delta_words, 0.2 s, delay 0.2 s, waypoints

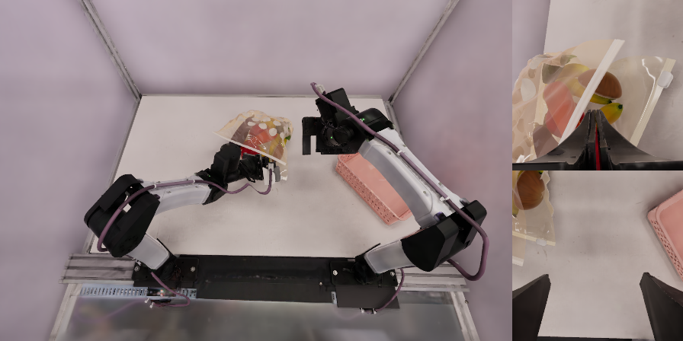R 192 622 432, -1 83 56, 100 0 2, 86. L 35 705 451, 84 31 45, 11 71 -69, 0. Camera 838, 0 87 50, 100 1 0

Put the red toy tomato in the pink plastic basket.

R right 0 tipaway 0 open 1 L left 2 up 13 away 16 tipnear 12 ccw 7 tipright 2
